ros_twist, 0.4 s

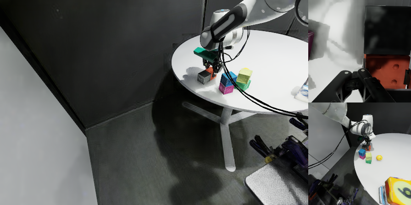R 740 -49 29, 1 0 -100, 99 12 1, 49. Camera 134 551 614, 67 -23 -70, -43 -90 -11

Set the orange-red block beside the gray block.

twist: {linear: {x: 0.000, y: 0.000, z: 0.000}, angular: {x: -0.01, y: 0.00, z: 0.00}}
gripper: {position: 0.009}
